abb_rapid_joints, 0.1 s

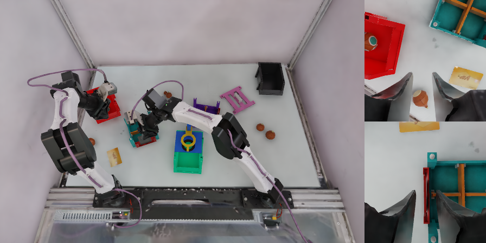R joints 55 139 121 -37 -41 -42, 260 216 96, -28 74 -62, 94 35 -1, 27. L joints 22 97 82 -65 29 68, 332 376 158, 34 -40 -85, -76 -65 0, 25. Camera -174 13 968, 50 3 -87, 1 -100 -3
T_ROB_R: MoveAbsJ [54.6,138.7,121.0,-36.7,-41.1,-41.6], vmax, fine, tool0;
T_ROB_R: g_MoveTo 27.1;
T_ROB_L: MoveAbsJ [21.6,97.0,82.5,-64.8,29.2,68.1], vmax, fine, tool0;
T_ROB_L: g_MoveTo 24.6;

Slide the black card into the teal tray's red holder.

T_ROB_R: g_MoveTo 22.7;
T_ROB_L: g_MoveTo 25.2;
